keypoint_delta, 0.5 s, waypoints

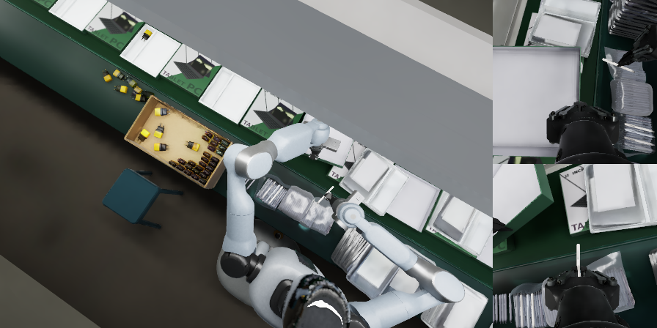R 394 1253 89, -1 95 32, 72 23 -66, 8. L 338 1199 266, 24 96 -12, -43 -1 -90, 2. Camera 1368, 0 98 19, 100 0 0

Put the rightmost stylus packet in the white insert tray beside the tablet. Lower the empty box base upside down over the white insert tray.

R576491513518505488508499498 L492488505555477488549477481
